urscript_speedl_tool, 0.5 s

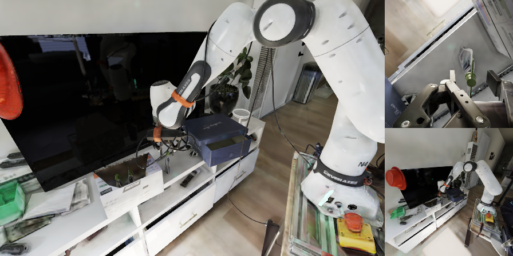R -105 568 664, 1 100 0, -100 0 -4, 51. Camera 682, 2 53 85, 100 -3 0

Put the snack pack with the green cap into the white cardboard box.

speedl(in_tool([0.002, -0.001, -0.004, 0.00, 0.00, 0.00]), a=5)
rq_move(255)
